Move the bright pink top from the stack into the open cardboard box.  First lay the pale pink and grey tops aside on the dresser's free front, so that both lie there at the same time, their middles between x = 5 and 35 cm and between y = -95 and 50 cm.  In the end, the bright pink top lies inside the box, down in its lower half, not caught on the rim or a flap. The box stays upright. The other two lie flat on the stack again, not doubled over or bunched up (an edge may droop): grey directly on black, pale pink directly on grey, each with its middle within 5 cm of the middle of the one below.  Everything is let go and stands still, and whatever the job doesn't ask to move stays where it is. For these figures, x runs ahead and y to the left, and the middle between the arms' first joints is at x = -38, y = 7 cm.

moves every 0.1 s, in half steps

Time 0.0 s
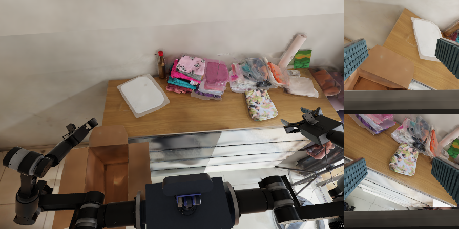C557 R627678355494563578586463536085 L396692356494563577584461538086

R499498504
R498488510501500498500
R497478525500500496500
R491470539501500492500
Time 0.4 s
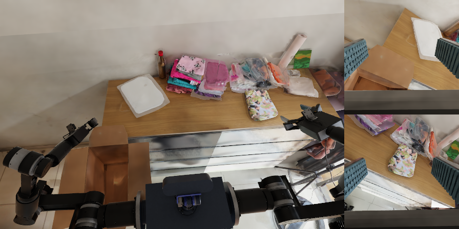C557 R626675359496563577585461536085 L396692356494563577584462538086

R485464554502500490500
R480458567501500487500
R470454583501498486500
R460456596500496483500
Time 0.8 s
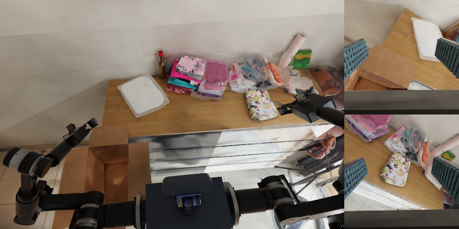C557 R621666375501563578580453537085 L396692356494563577584462538086

R449460607500496483500
R437468617501496481500
R423476624501494477500
R410490630501492477500
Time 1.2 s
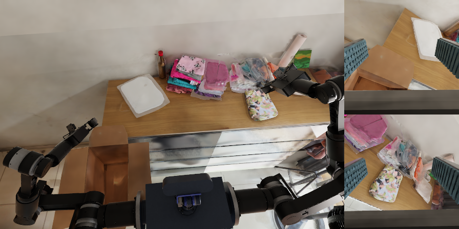C557 R608660400507561579571442539085 L396692356494563577584462538086

R396504633501490477500
R386520631501488475500
R375536627501486475500
R367550620501484477500
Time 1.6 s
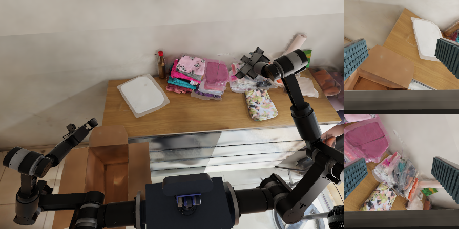C557 R584665428510559580556430545085 L396692356494563577584462538086

R363564607501484477500
R362576594501484477500
R361584581500482478500
R363588564499482480500
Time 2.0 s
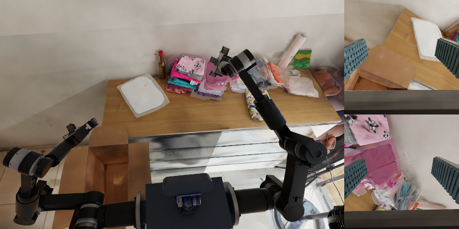C557 R555681448509557581538422550085 L396692356494563577584462538086

R371588550499484480500
R383586536500484483500
R394580523501484487500
R411568514500486489500
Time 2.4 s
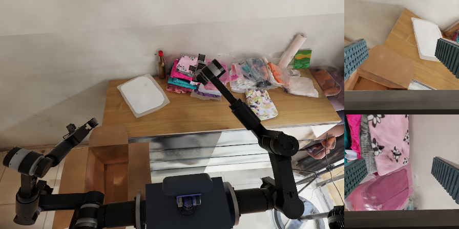C557 R532699455506557582523419554085 L396692356494563577584462538086

R428554508499490491500
R449538504500494494500
R470520499
R490504498
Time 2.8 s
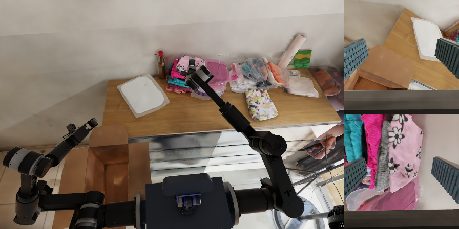C557 R523706456505556582517418555085 L396692356494563577584462538086

R500496500
R502494501
R502494501
R503494499
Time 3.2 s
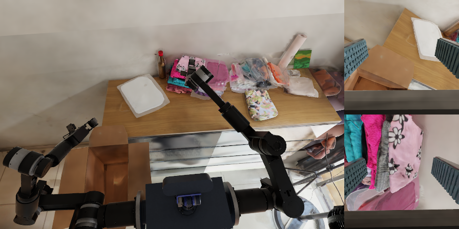C557 R523707456505556582517418555085 L396692356494563577584462538086

R501494498
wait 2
R503506508498496499460
R505514515498494499460
R505512515497496501460
R506514513497496501466
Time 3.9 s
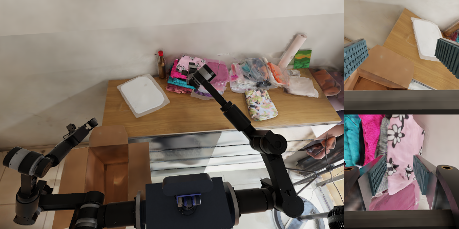C557 R524708459503557582516419556033 L396692356494563577584462538086

R504512512497496501486
R504512512498496499500
R503508508
R503508508
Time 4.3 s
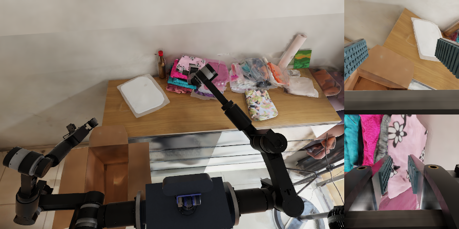C557 R524710461501558581514419557024 L396692356494563577584462538086

R503508508
R502508507500498500500
R502508505
R502506505
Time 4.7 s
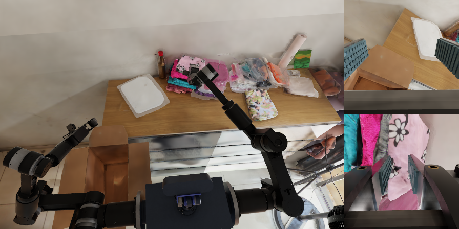C557 R525712462500558581514420558024 L396692356494563577584462538086

R500506504
R500506504
R502506505
R503504503
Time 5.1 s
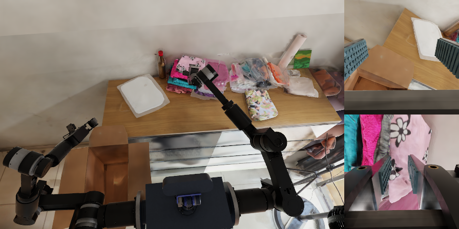C557 R525713463500558581514420558024 L396692356494563577584462538086

R501502503
R501504503498498499500
R501504503
R501504503
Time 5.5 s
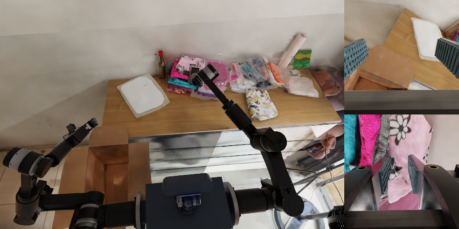C557 R526714463500559581513420558024 L396692356494563577584462538086

R501504503
R501504503
R500504504
R499504504
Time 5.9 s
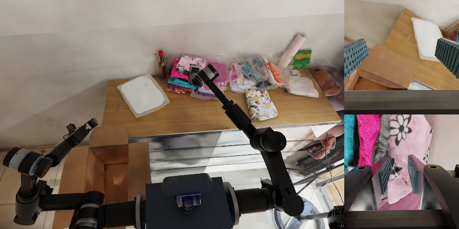C557 R526714464500558581513420558024 L396692356494563577584462538086

R499504502
R501504503
hold
hold
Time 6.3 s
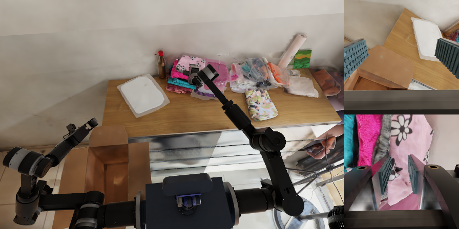C557 R525715465499558581513419558024 L396692356494563577584462538086

hold
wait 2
R500500500500500500475
R500500500500500500475
R500500500500500500484
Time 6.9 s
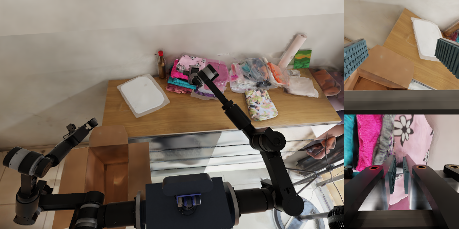C557 R525715465499558581512419558009 L396692356494563577584462538086

R500500500500500500491
R500500500500500500491
R500500500500500500491
hold
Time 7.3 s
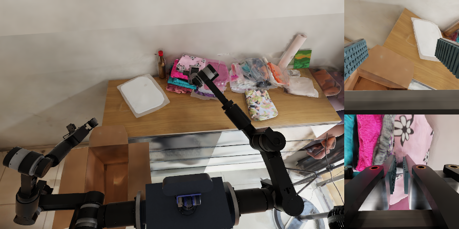C557 R525715465499558581512419558009 L396692356494563577584462538086

hold
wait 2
R497458492507496494491
R494414487515492489491
R489398479518492488491
